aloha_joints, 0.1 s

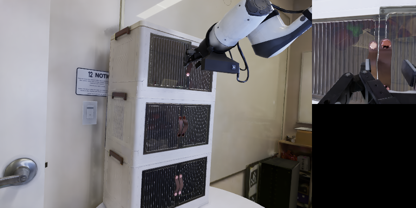R joints 0 1 -2 -113 -110 166 115, 724 1 680, 91 -27 -31, 29 96 0, 52. Camera 153 569 540, 82 -57 -3, -57 -82 5
[0.004, 0.010, -0.027, -1.977, -1.924, 2.891, 2.013, 0.59]

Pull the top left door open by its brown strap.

[0.004, 0.010, -0.027, -1.977, -1.924, 2.891, 2.013, 0.55]
